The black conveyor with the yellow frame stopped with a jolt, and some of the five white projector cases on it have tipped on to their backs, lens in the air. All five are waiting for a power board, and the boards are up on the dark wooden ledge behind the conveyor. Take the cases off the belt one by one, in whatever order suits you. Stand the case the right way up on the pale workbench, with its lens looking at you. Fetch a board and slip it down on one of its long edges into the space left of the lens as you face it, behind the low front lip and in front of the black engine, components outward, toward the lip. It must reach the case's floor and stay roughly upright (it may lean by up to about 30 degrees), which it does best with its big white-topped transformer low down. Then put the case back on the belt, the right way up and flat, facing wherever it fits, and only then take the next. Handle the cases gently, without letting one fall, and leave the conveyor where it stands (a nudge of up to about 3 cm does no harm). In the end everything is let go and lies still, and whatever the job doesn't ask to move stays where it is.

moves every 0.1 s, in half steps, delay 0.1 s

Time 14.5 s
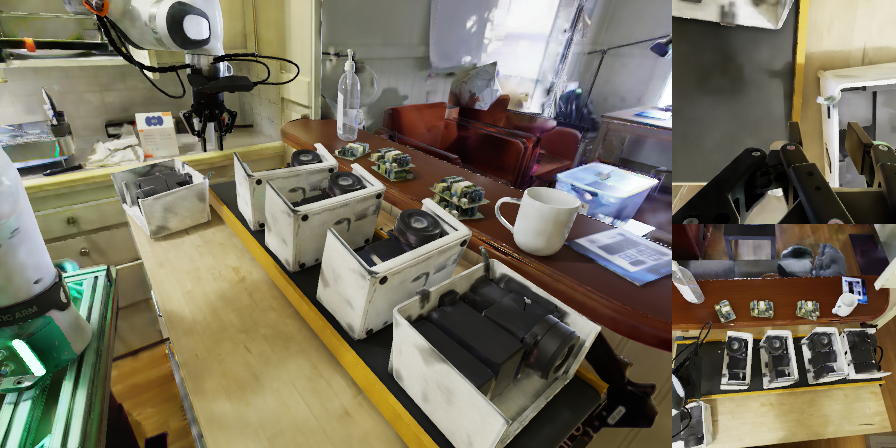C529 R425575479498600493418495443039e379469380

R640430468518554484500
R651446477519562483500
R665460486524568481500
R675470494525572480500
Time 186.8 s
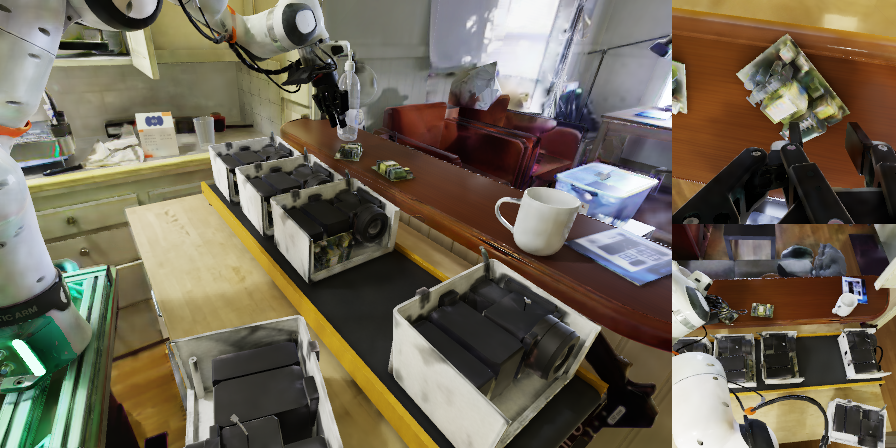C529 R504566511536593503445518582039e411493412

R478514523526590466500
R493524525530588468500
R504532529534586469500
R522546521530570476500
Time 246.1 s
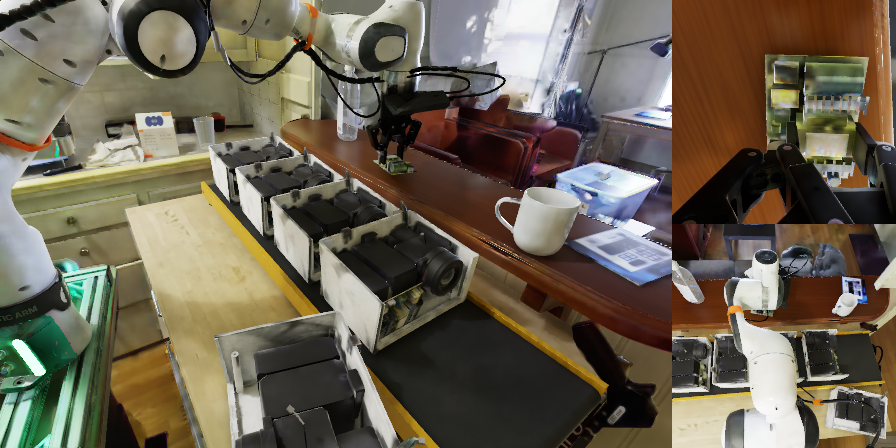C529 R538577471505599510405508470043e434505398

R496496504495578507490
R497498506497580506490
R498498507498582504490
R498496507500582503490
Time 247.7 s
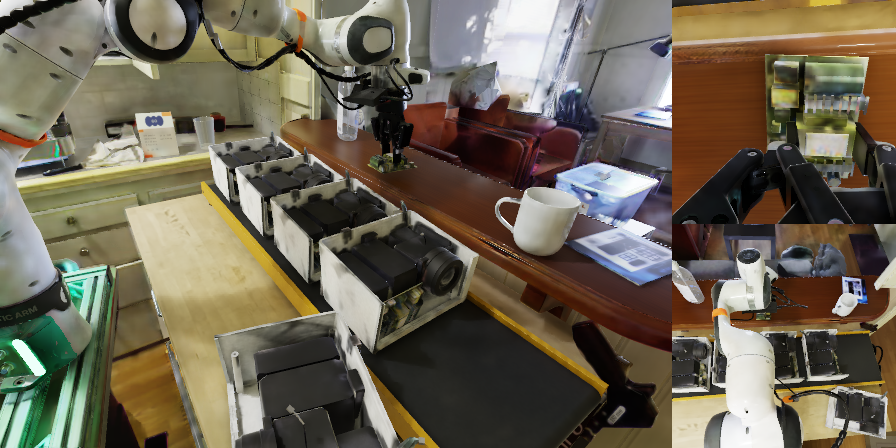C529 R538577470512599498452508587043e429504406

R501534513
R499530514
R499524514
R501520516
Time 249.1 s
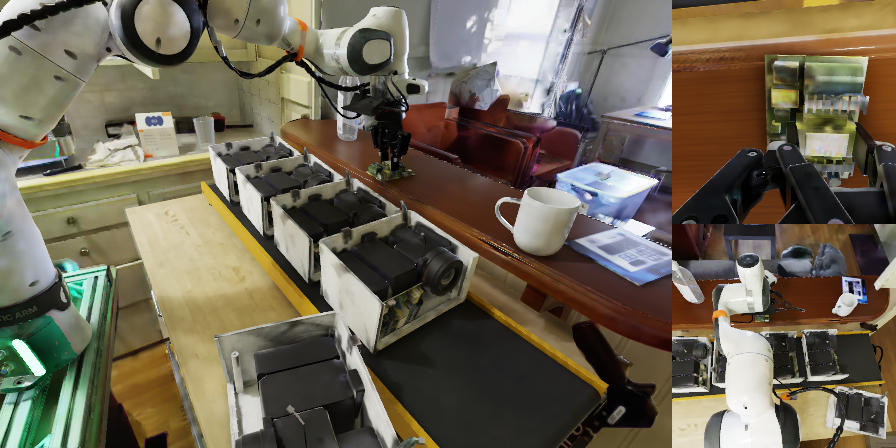C529 R538582472511599498453507588043e430506407

hold
hold
R497500497
R497500497
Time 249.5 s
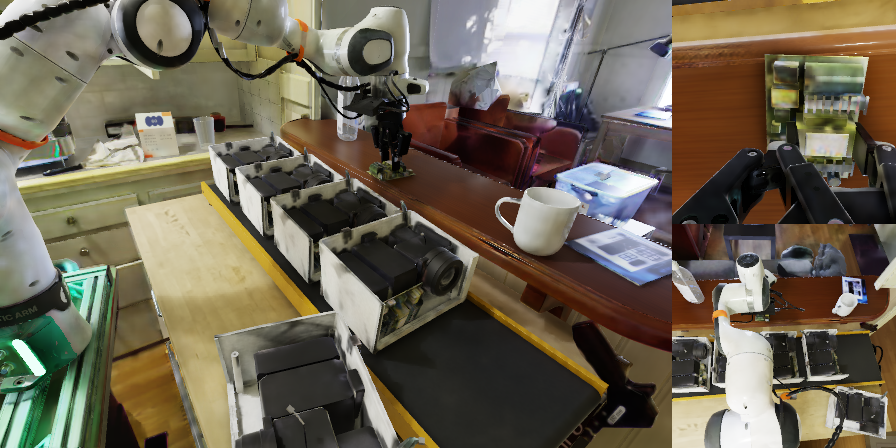C529 R538582472511599498453507588043e430506407

R497500497
R497500497
R497500497
R497500497
R497500497
R497500497
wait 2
R499500499500500500514
R499500499500500500513
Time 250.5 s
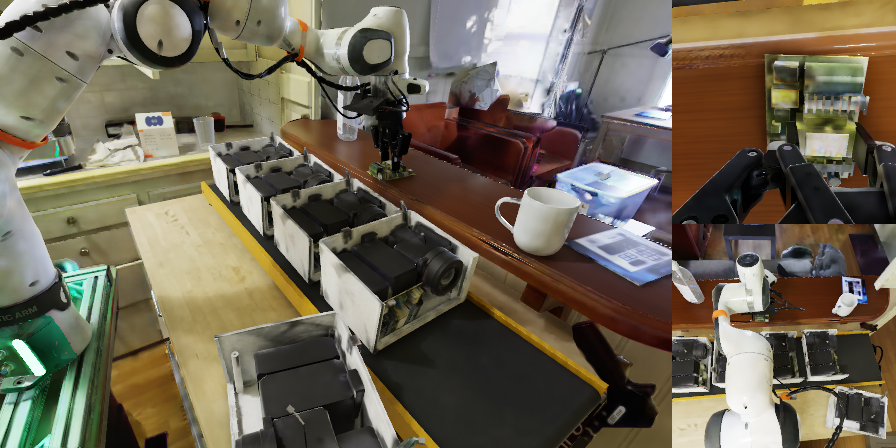C529 R538582472511599498453507588043e430506407

R499500499500500500513
R499500499500500500507
hold
hold
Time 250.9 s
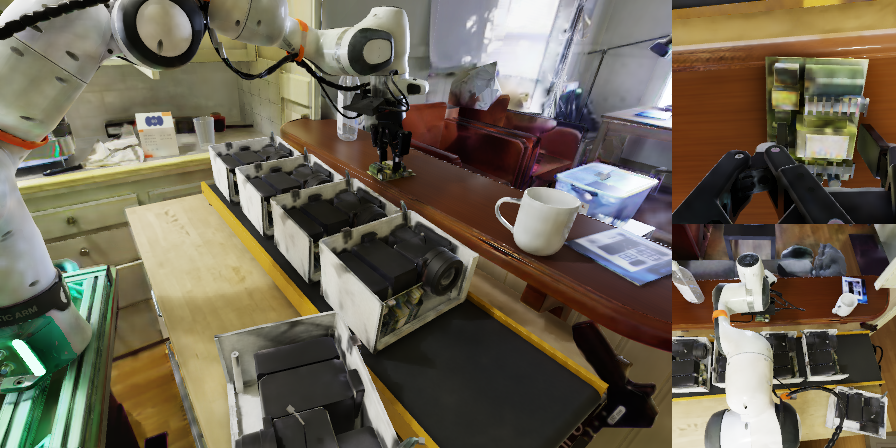C529 R538582472511599497453507588056e430506407

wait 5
R499488501
R499476501
R494454497503490500500
R489432491504482499500
R481426476510456499500
R472430463516432499500
R466444453521414500500
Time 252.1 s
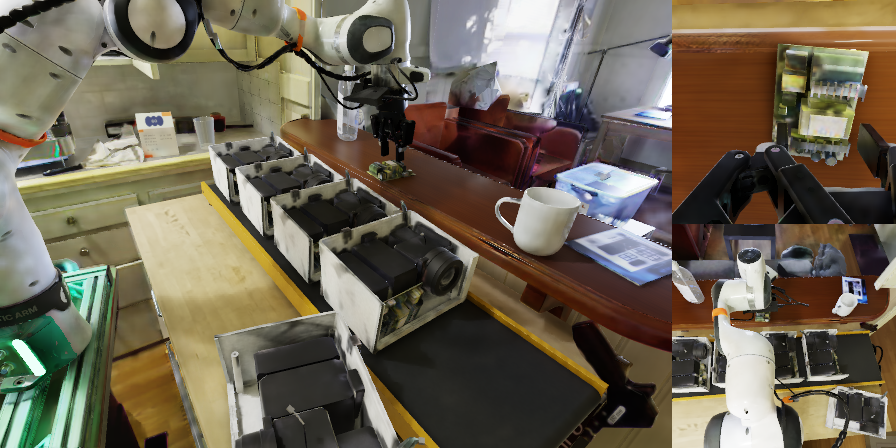C529 R538574471513599501444506583056e429502404

R465456446526406498500
R465468443529402496483
R467478446531402496483
R474488451536402495486
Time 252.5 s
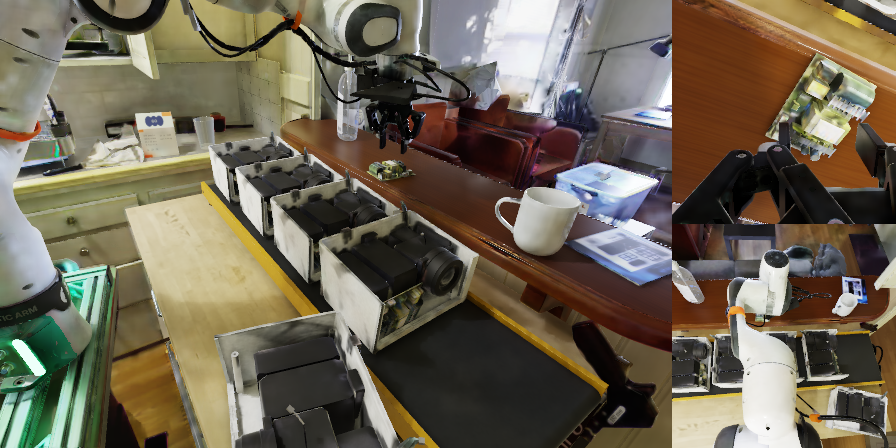C529 R537568463508598518414498551048e426493394

R483496454537404493500
R491504463538406495500
R494510470538406495500
R499518484540408496500
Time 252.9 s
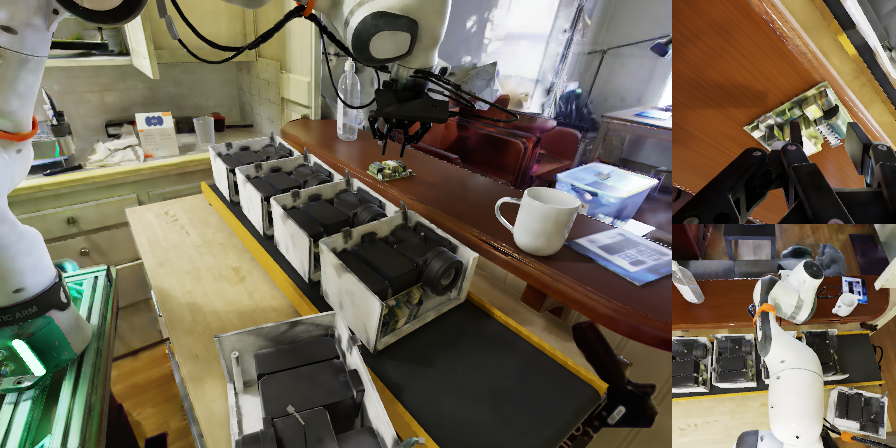C529 R535567454496593537400493506038e428491384

R510526499541410498500
R513538518538426498500
R515550532533442497500
R512548540523464498500
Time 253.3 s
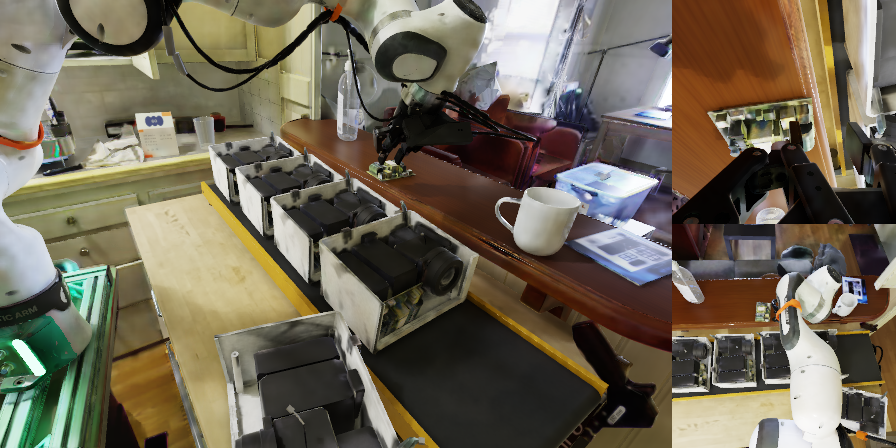C529 R533572451479586547406496465038e435497380

R506538540516478499500
R504516531511486498500
R506500522509492498500
R506490513506494497500
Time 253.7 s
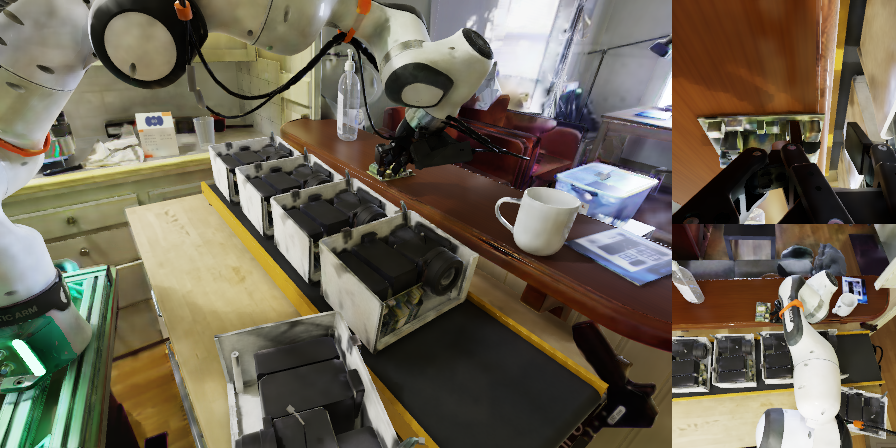C529 R533579455473583549411497455038e441504380

R507490510506494497500
R507492510506494497500
R505494509504494499500
R504496507
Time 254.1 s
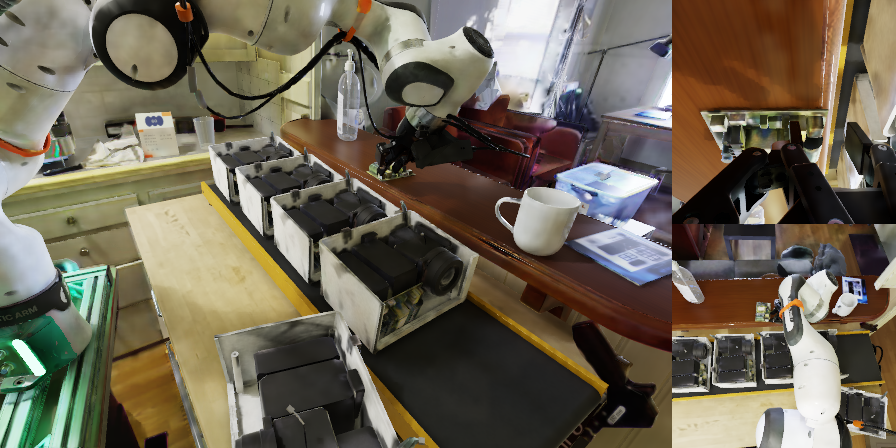C529 R533578456473582550411499454038e441504380

R504500504
R503502503
hold
hold
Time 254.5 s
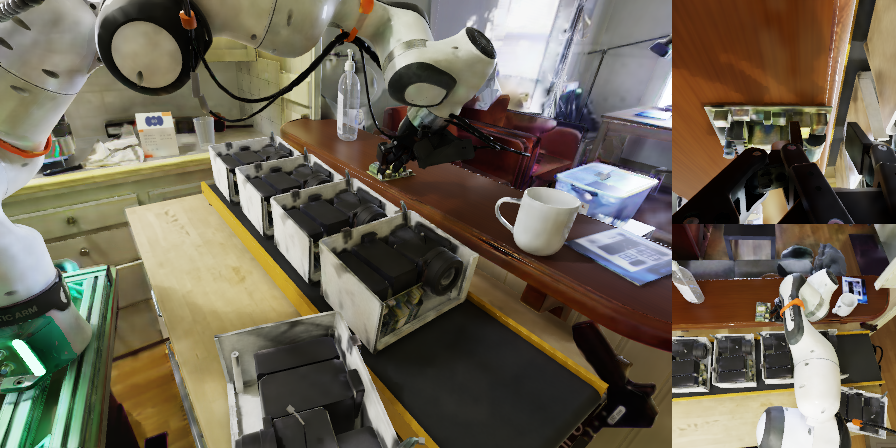C529 R534578457473582550412500453038e442506381

hold
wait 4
R500508506
R501516513
R498522518
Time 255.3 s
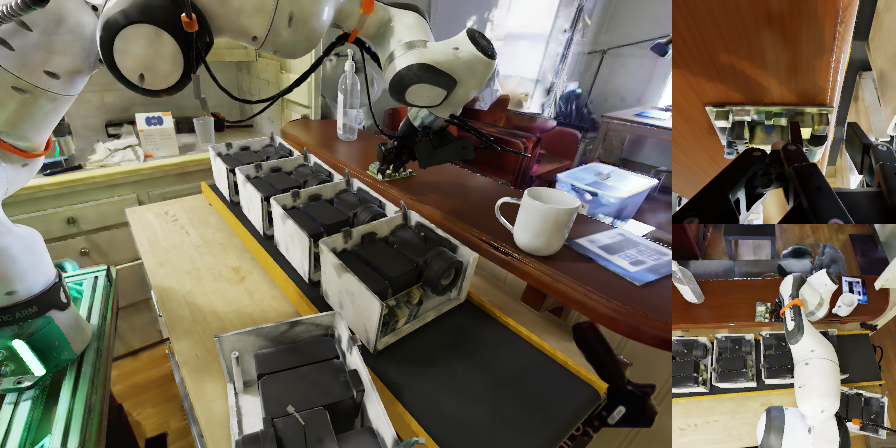C529 R534578457472582551412500453038e442506381

R497528521
R500524518
R504520513
R507514507
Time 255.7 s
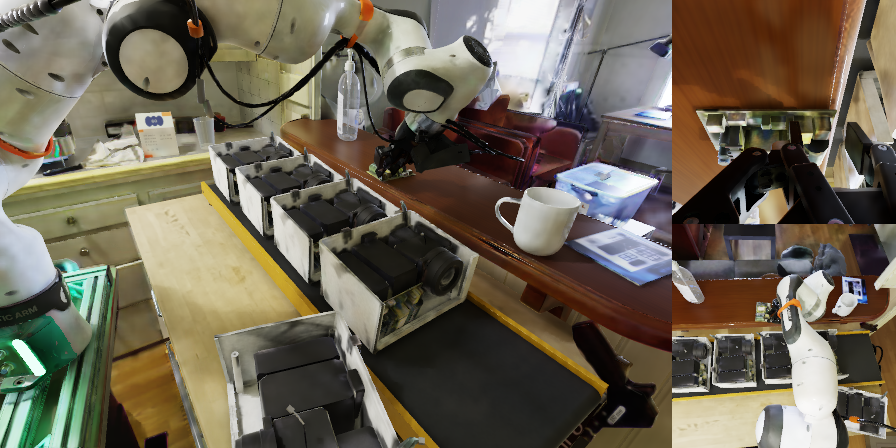C529 R532581459471581550413498451038e442507382

R507510505500504494500
R508508503500504494500
R506506503
R503506503
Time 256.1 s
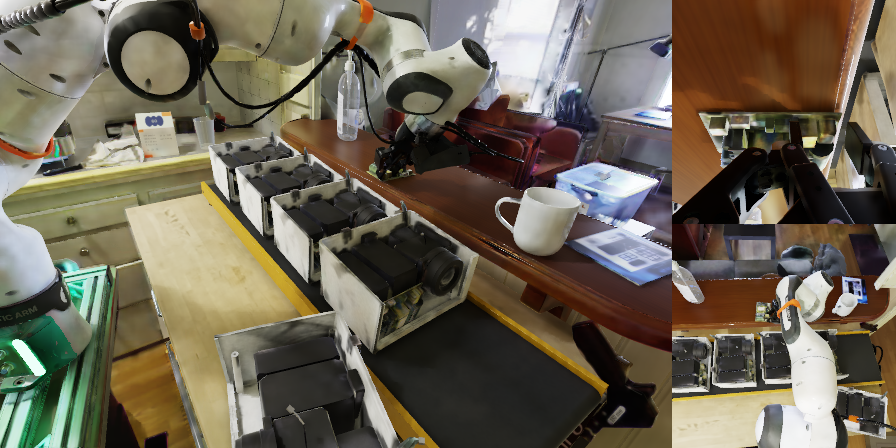C529 R533582460471581550412499452038e442508382

R501506501
R499506501
hold
R496498498
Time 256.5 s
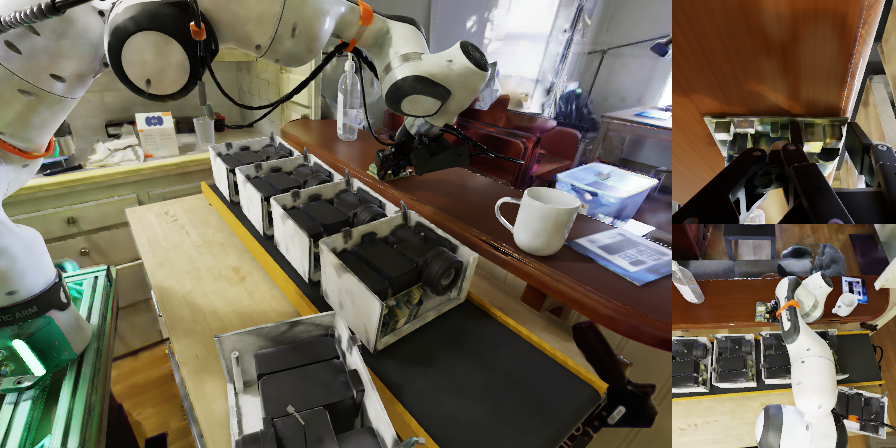C529 R534583460473582551412500453038e442508382

R497496497
R497496497
R497496497
hold
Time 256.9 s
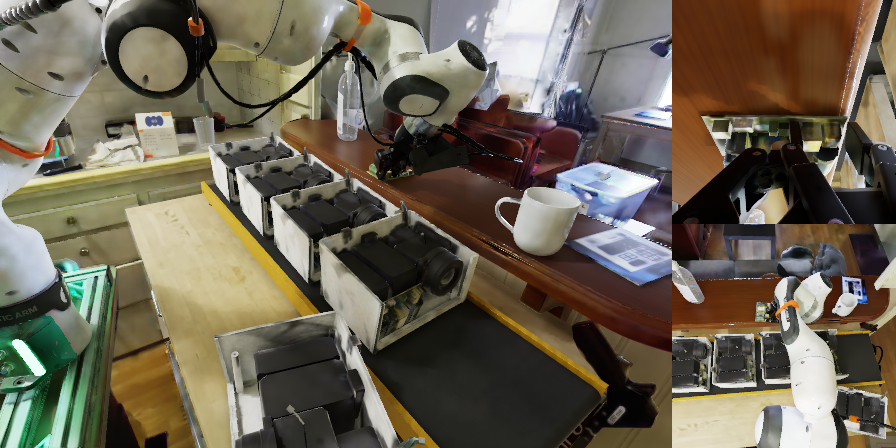C529 R533583460473582551412501453038e442507382

hold
hold
R503502497
R503502497
R503502497
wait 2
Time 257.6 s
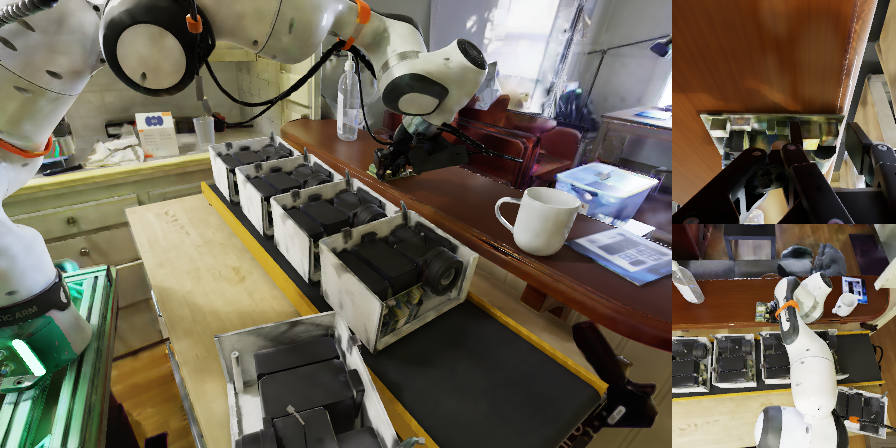C529 R533582460473582551412500453038e442506382

hold
hold
hold
R501500501501500501462
R501500501501500501462
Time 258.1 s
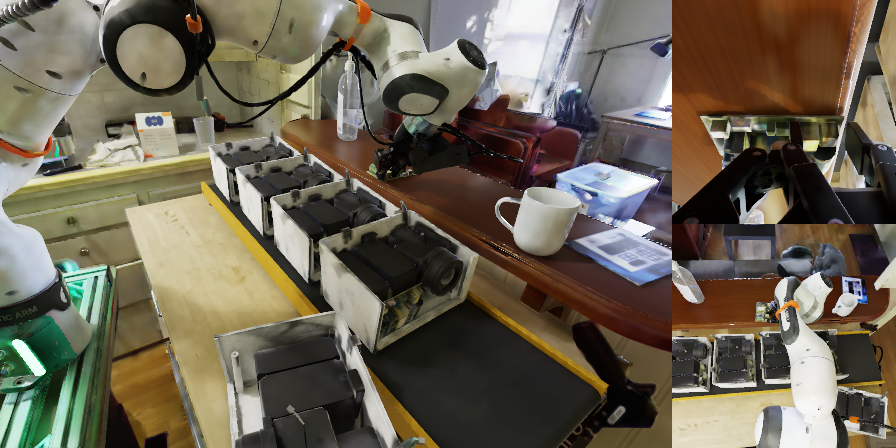C529 R533583460473582551412500453037e442506382

R501500501500500500465
R500500500500500500475
R500502500500500500476
R500502500500500500476
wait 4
R503490497
R503478494
R504454483497506503490
R504430472496514504490
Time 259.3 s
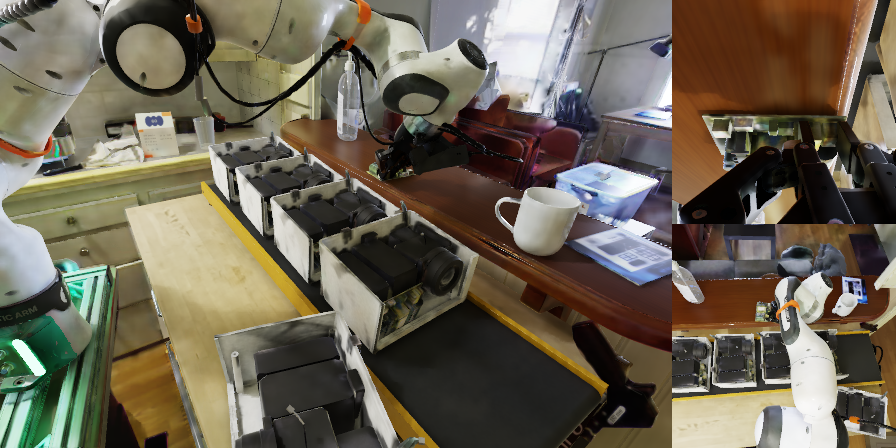C529 R534582460474582551412501453025e441506382

R495420453490536509490
R483420440485556513490
R470428428484572518490
R459436421482580519490
